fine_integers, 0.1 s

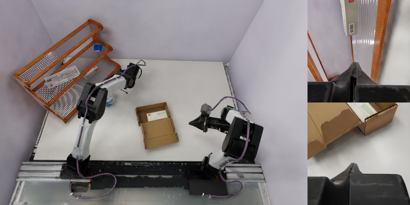R 233 -237 86, 30 91 -29, 95 -31 0, 0. L 500 240 91, 59 68 -43, -25 -36 -90, 0. Camera -184 1 969, 52 -4 -85, 0 -100 5
23327,-23651,8570,-16882,-12235,-12457,0,49983,24050,9100,-19397,6726,-4720,0

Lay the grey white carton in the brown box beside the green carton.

23326,-23642,8569,-16865,-12240,-12475,0,49959,25363,8076,-18945,6604,-4011,0
